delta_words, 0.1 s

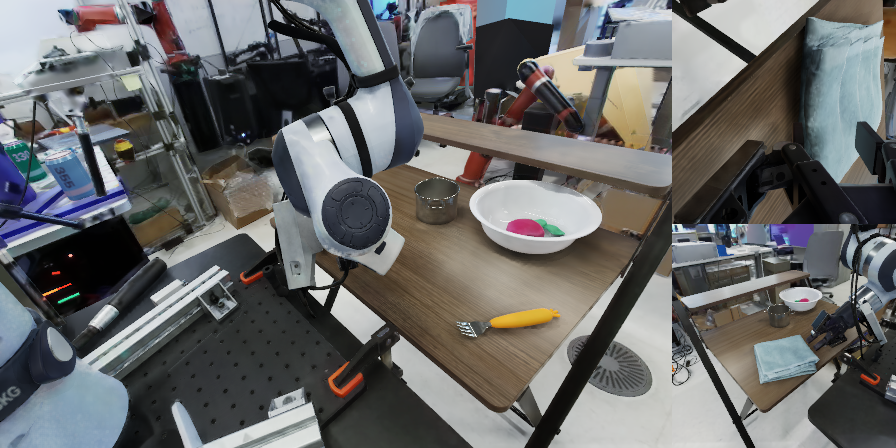R -49 381 537, -13 61 78, -10 -79 61, 43. Camera 425, -8 55 83, 99 14 0

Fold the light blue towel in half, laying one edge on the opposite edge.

R left 2 down 10 away 13 tipaway 0 close 7
